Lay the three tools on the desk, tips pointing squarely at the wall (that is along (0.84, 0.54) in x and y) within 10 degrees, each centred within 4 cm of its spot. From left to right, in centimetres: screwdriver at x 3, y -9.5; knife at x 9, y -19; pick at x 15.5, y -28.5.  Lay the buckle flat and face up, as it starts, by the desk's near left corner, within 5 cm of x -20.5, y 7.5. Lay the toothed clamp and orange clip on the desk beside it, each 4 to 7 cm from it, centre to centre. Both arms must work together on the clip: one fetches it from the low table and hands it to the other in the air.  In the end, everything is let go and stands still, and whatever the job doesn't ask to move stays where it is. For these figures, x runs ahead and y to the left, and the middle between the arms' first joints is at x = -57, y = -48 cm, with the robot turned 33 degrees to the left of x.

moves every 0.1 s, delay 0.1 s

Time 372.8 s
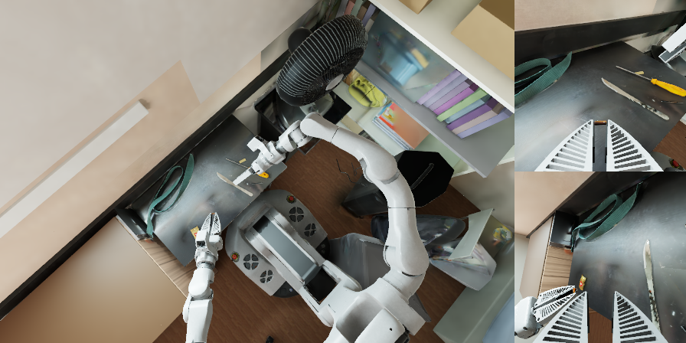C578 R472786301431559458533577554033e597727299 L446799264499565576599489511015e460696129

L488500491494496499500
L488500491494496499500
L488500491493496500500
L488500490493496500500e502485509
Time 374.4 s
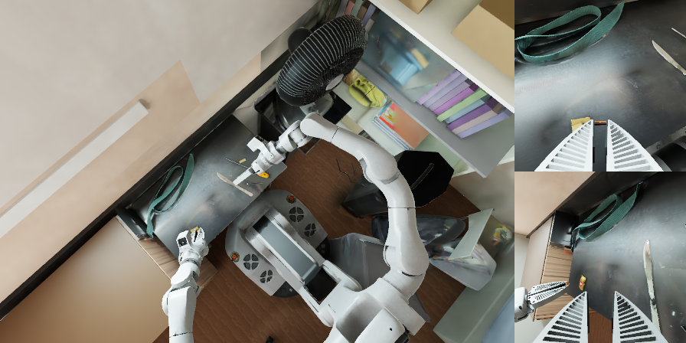C578 R472786301431559458533577554033e597727299 L429803247491588546593491536015e462683143

L490501490493497500500
L491502490493497499500e500500512
L491502490493496498500e500501513
L491506487493496498500
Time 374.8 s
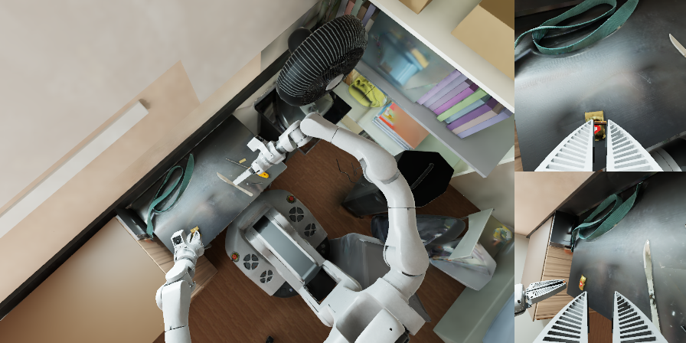C578 R472786301431559458533577554033e597727299 L425804244490592537591494541015e463681149

L490504489493497499500
L491503490494496499500
L492503490494496499500
L491504489493496499500
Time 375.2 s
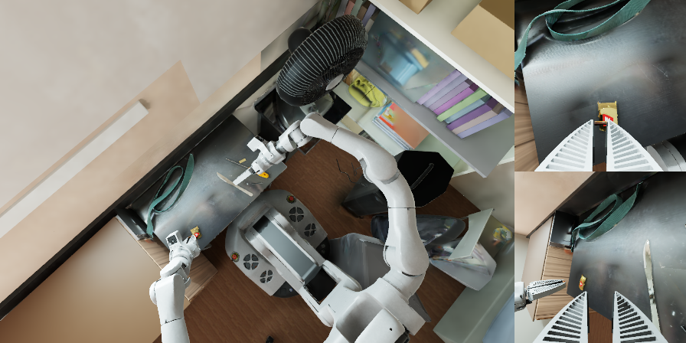C578 R472786301431559458533577554033e597727299 L421805239489595528589496546015e464681155

L490504489492496499500
L490504489493497499500
L494508491495498499500
L497512494496498499500
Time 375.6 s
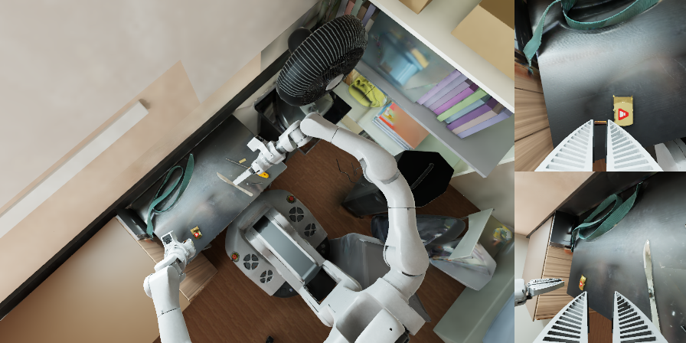C578 R472786301431559458533577554033e597727299 L417807235489597519586500551015e464682163

L498514495496498498500
L498514495496498498500
L500510496
L502510499
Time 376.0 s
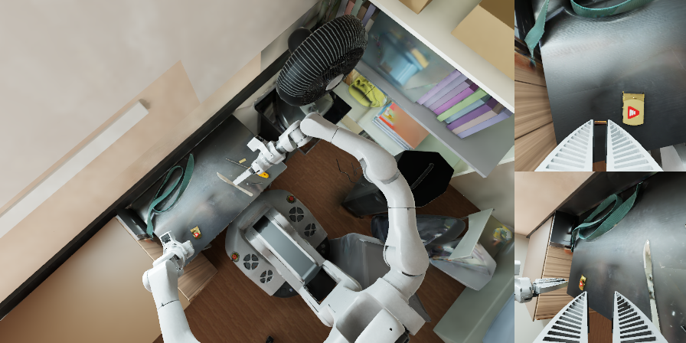C578 R472786301431559458533577554033e597727299 L415812233490598515585501553015e464685168

L502513500
L501515501
L501513501
L500510500
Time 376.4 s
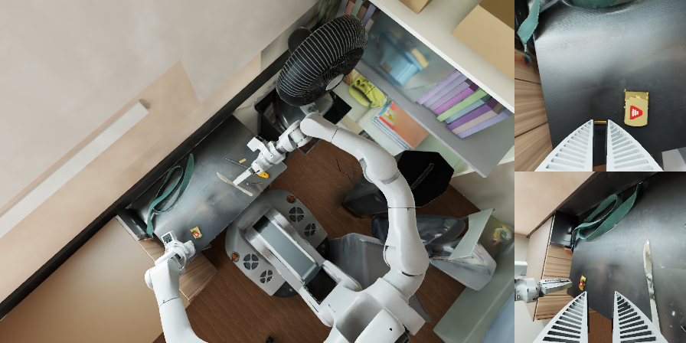C578 R472786301431559458533577554033e597727299 L416817233491598515585500553015e464687169

L500508500
L500508501
L500507501
L500504500
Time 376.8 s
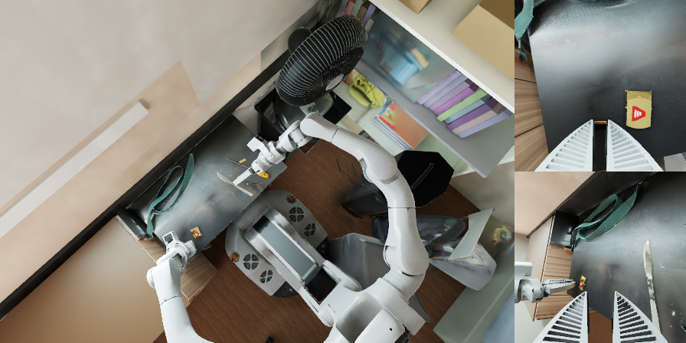C578 R472786301431559458533577554033e597727299 L416820233491599514585500553015e463689169

hold
L500501501500500500514
L500501500500500500514
L500500501501500500509
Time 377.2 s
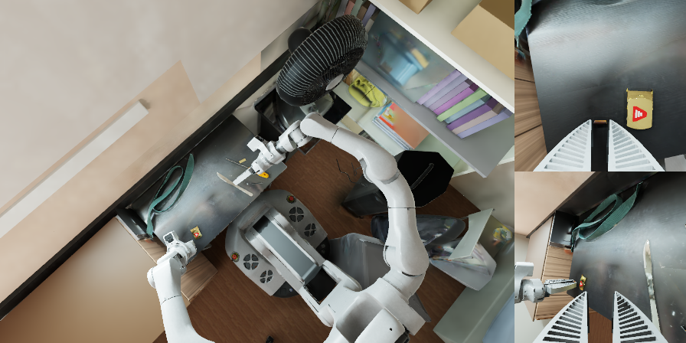C578 R472786301431559458533577554033e597727299 L416820233491599514585500553026e463689169

hold
hold
hold
hold
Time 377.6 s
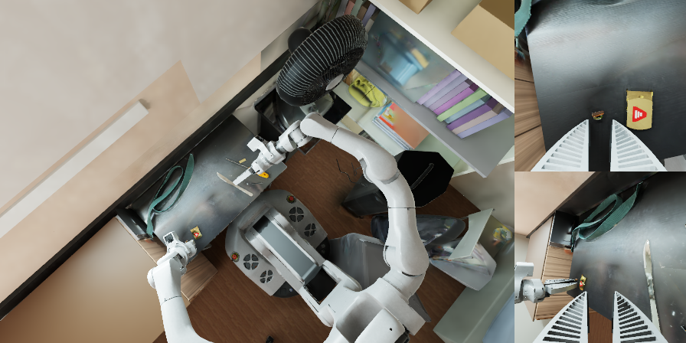C578 R472786301431559458533577554033e597727299 L416820233491598515585500553027e463689169

L500494500
L500488500
L501485499
L501490500
L502490499
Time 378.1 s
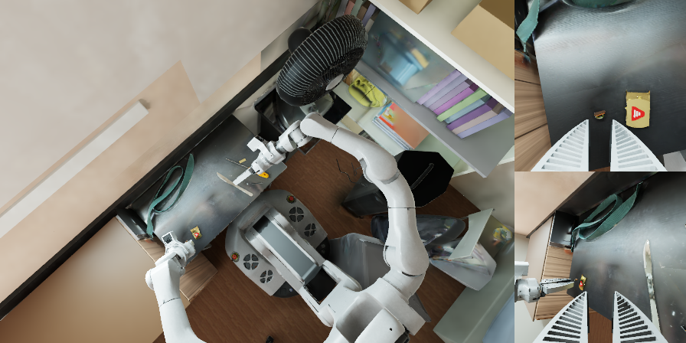C578 R472786301431559458533577554033e597727299 L415816233490598515585501553027e464687168

L502487499500500500500
L502484499
L501484497501501500500
L501488497
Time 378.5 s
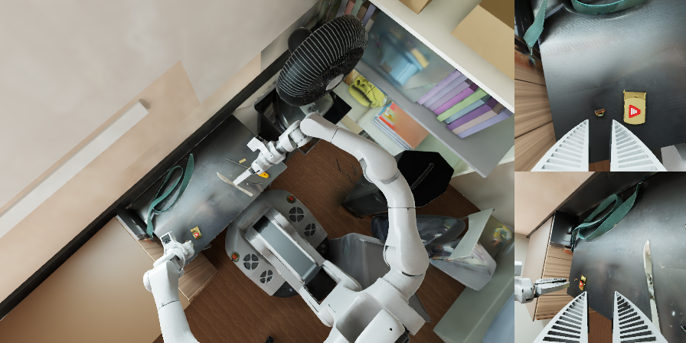C578 R472786301431559458533577554033e597727299 L415810233490598516585501552027e464684166

L501488496
L501487495501501501500
L500486493
L498486493502501501500
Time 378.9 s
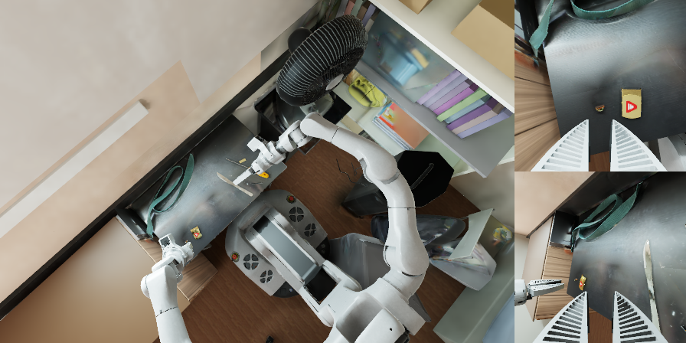C578 R472786301431559458533577554033e597727299 L416806231490598517586500551027e465681162

L498486493
L500487493502501501500e504488489
L500488492e504488486
L500483497503502502500
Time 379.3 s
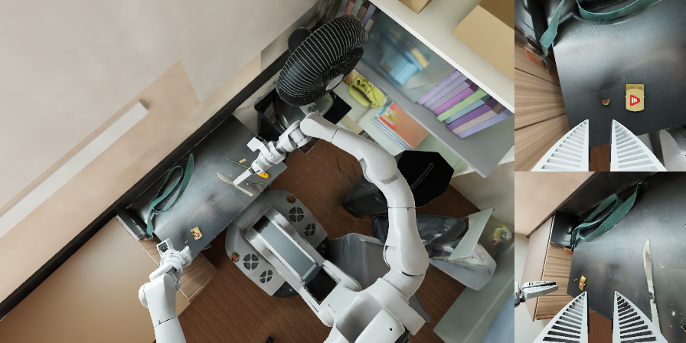C578 R472786301431559458533577554033e597727299 L415801228488597519587500550027e465678156

L499486493503502501500
L499487491502501501500
L500487491502501501500
L499487491502502501500
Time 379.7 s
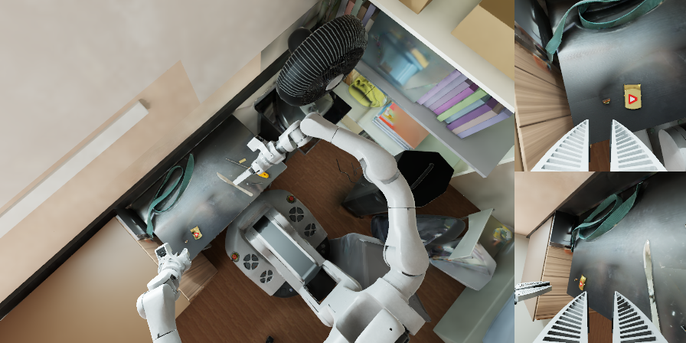C578 R472786301431559458533577554033e597727299 L415796225487596523588501548027e466675148

L500490492
L501490492502501501500
L501489491
L499487491503501501500e506492483
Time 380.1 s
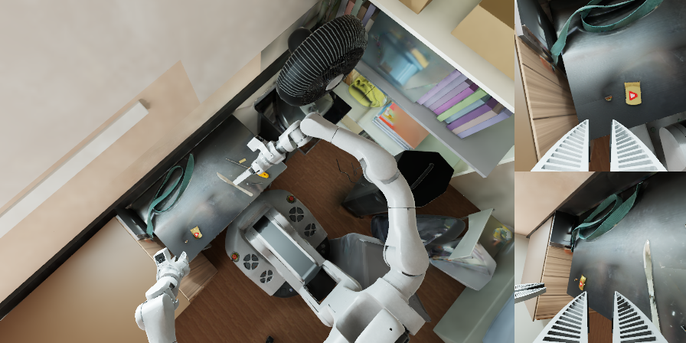C578 R472786301431559458533577554033e597727299 L415791222486596526589500546027e467674142

L498488492502501501500e506492485
L499488501502501502500
L501496501
hold
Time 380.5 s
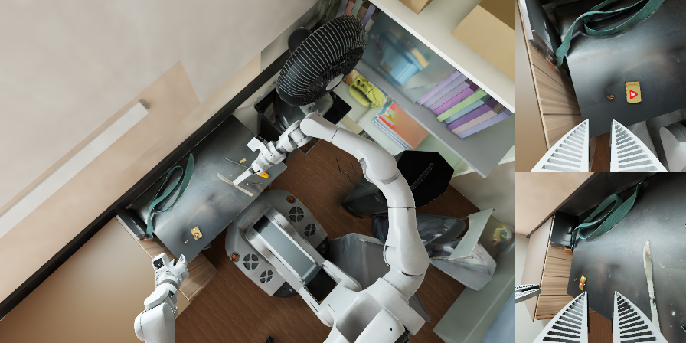C578 R472786301431559458533577554033e597727299 L414788220485595527589501545027e468672138

hold
hold
R502504501502500499500e504498501
R508515501508499495500e507495502
R516527504515497491500e510490502
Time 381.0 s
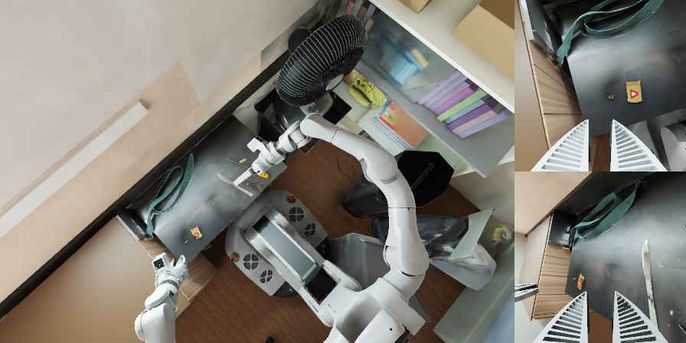C578 R474790301433563461536573558033e599726299 L414788220485595527589501545027e468672138

R524534508520495489500e513486503
R531536514525495488500e516483503
R534531519527495488500e519481502
R535523522528495489500e519481501
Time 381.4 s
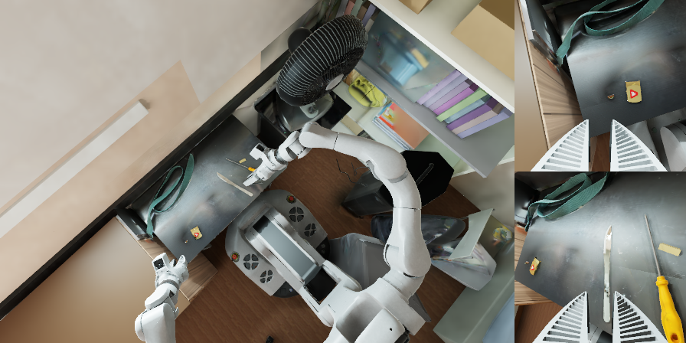C578 R487806305449584481542543580033e605721300 L414789220485595527589501545027e468672138

R532514523527496491500e518482500
R528505519524496493500e518484500
R523499516521497495500e515486499
R516495512516498497500e513490499
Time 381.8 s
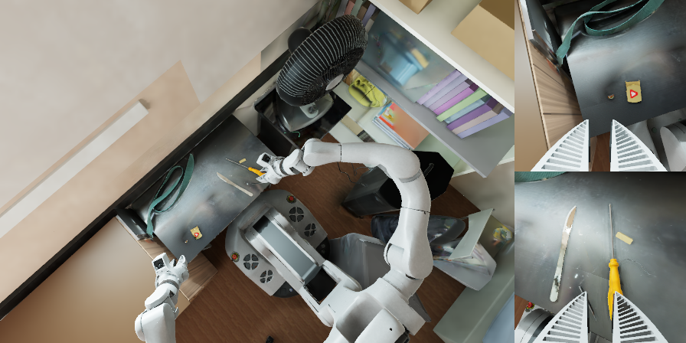C578 R500811313461592510540507591033e611715300 L414789220485595527589501545027e468672138

R508494507509499499500e508494499
R503497503504499500500e504497500
R501499502
R500499502
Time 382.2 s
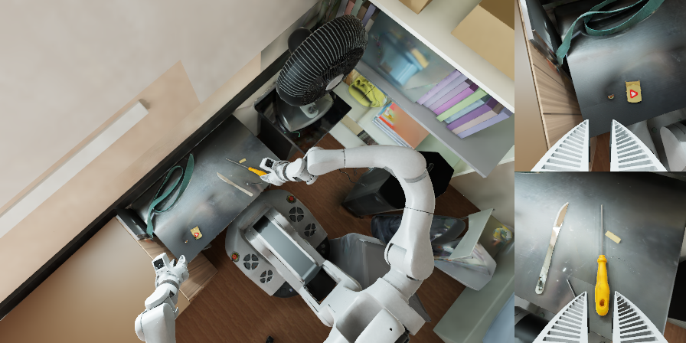C578 R502810315462591517539500592033e613713300 L414789220485595527589501545027e468672138

R500500502
R501500502
hold
hold
hold
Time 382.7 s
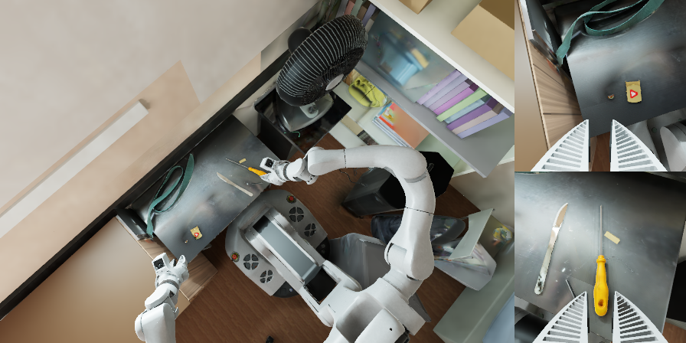C578 R502810315462591517539499592033e613713300 L414789220485595527589501545027e468672138

hold
R496504502500500500505
R493507503500500500505
R493510501
R493509500
R493508500
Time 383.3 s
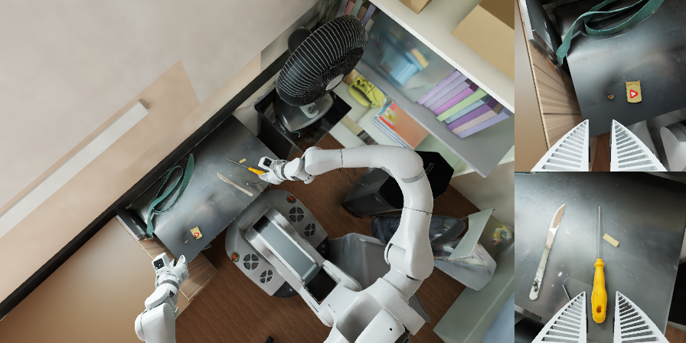C578 R500812317462591518539499592037e611713300 L414788220485595527589501545027e468672138

R494507500
R494506500
R494506500
R494505500
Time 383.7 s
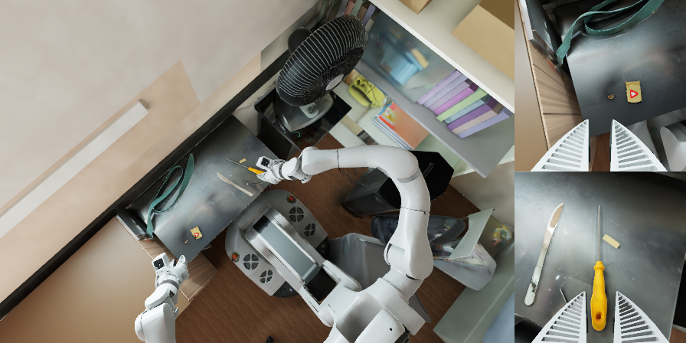C578 R498815318462591518539499592037e609714300 L414788220485595527589501545027e468672138

R495504499
R495503499
R495503499
R496503499
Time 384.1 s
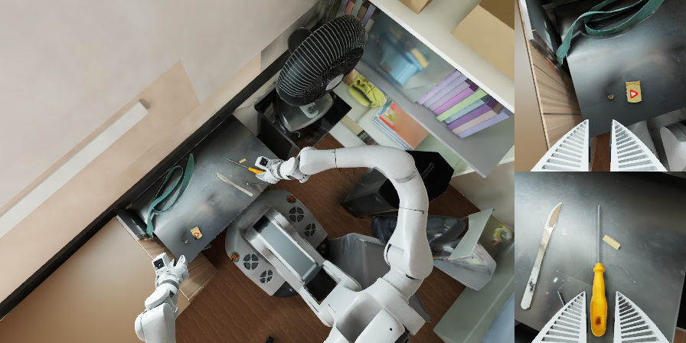C578 R497816318462591518539499592037e607715300 L414788220485595527589501545027e468672138

R497504498
R497504498
R498504498
R498504498
